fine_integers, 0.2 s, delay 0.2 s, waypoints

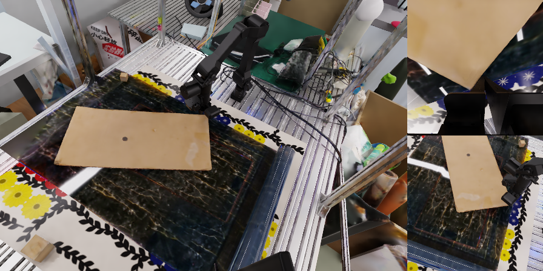R 221 -95 16, -2 1 -100, -39 -92 0, 0. Camera 891 190 797, -57 -21 -79, -50 86 13
22070,-9523,1551,-30745,6236,399,0

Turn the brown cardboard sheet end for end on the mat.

23014,-8588,1572,-30880,5572,387,0
